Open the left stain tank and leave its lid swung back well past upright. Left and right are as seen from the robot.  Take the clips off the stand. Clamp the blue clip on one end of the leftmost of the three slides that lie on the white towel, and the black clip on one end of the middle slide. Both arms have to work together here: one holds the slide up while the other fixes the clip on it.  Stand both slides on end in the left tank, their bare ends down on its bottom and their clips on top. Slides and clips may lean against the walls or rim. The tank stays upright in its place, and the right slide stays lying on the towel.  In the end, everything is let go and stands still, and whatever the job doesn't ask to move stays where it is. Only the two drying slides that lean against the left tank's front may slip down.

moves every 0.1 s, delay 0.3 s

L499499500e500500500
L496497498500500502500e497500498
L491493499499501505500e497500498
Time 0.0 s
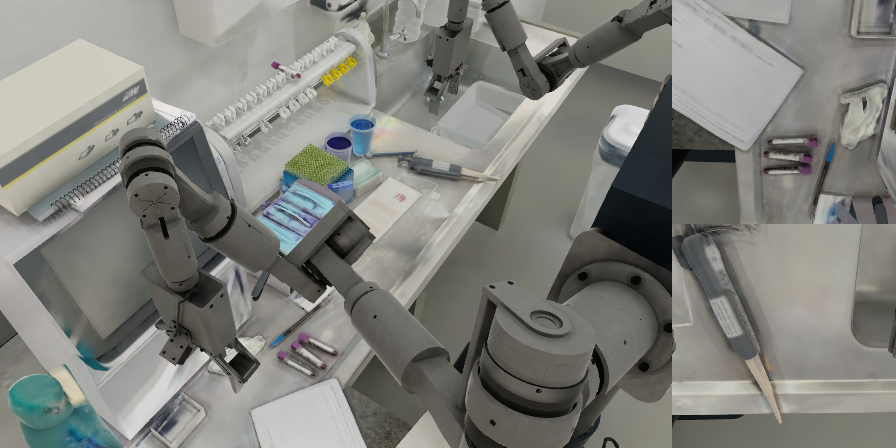C547 R563703532500600503557498582083e609673514 L460678345502600499417502556082e493653369

L488488500499502508500e496499497
L484484501499503510500e494498496
L481480501498503512500e493498496
L479475502497504515500e493497496
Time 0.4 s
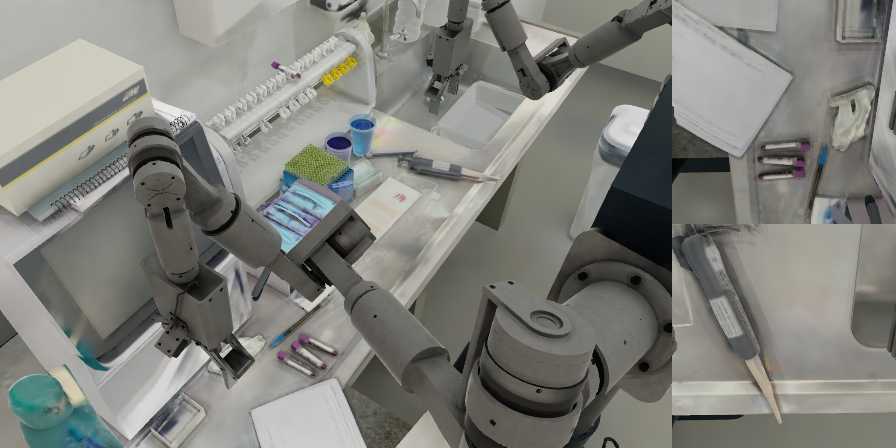C547 R563703532500600503557498582082e609673514 L457675346496600498419498559082e493652369

L478470504497506517500e492496496
L479467506496508517500e491495495
L480463508495508518500e490495495
L482460511494509520500e491495495
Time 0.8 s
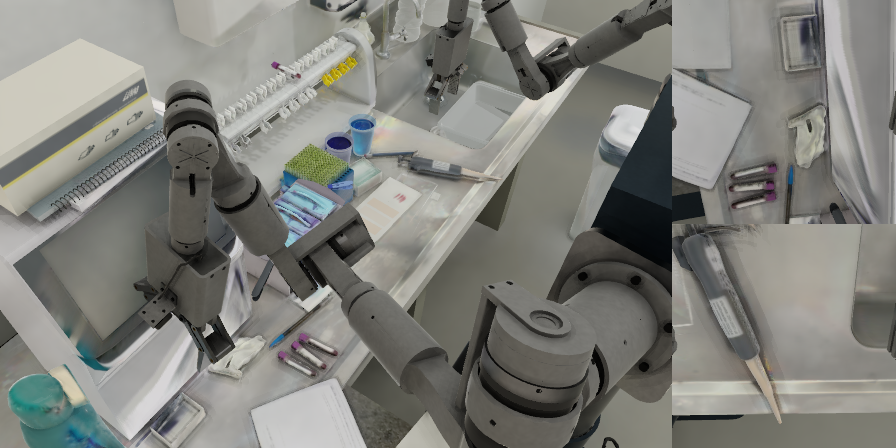C547 R563703532500600503557498582082e609673514 L447663349471596496428481567082e490651368

L485457514493511521500e491495495
L489456517492511521500e491494495
L493456520491511521500e491494495
L499458523490513521500e491494495
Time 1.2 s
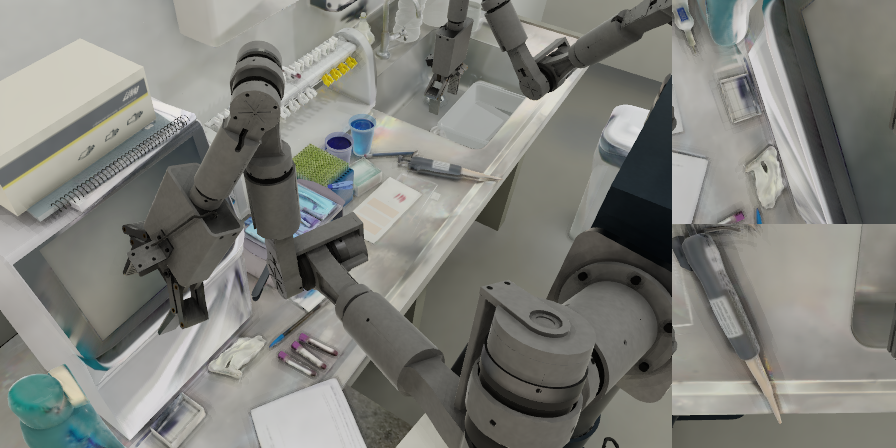C547 R563703532500600503557498582082e609673514 L440647354447584495445470578082e487649367

L503460525488513521500e492494495
L508464527487513520500e492494495
L512469529486513519500e493494495
L515473530485513519500e494495495
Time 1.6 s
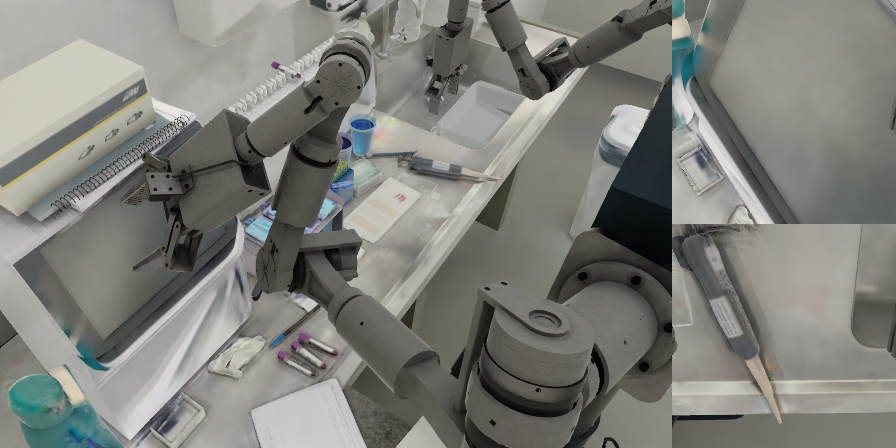C547 R563703532500600503557498582082e609673514 L439626367419558498477471593082e484646365

L519480530484512518500e494496496
L521487530484512517500e494496496
L521493529483511516500e495497495
L521498527483510515500e495497496
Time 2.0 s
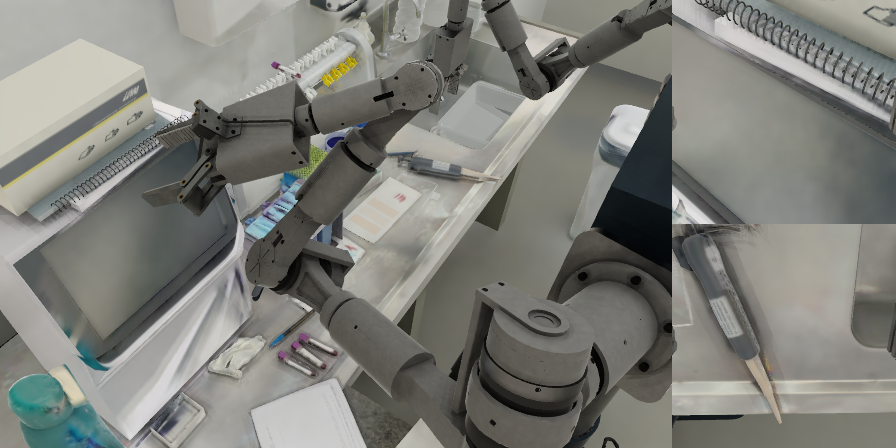C547 R563703532500600503557498582082e609673514 L445614380407536506501487599082e482643364

L521504525484510514500e495497496
L519508522484508513500e496498496
L517512518484507511500e497499497
L515514515485506510500e497499497
